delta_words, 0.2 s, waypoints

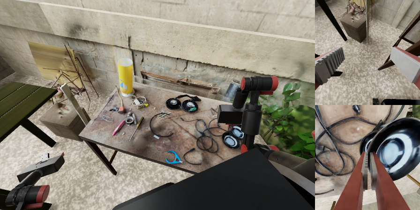R 397 580 371, 20 98 -5, 96 -21 -20, 3. L -559 730 268, -29 66 69, 93 1 38, 70. Base. Head -20 48. Camera 684, 1 74 68, 100 -2 0

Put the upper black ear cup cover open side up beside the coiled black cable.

R up 6 away 10 tipaway 0 close 3 L right 0 tipaway 0 B500500500 E500498
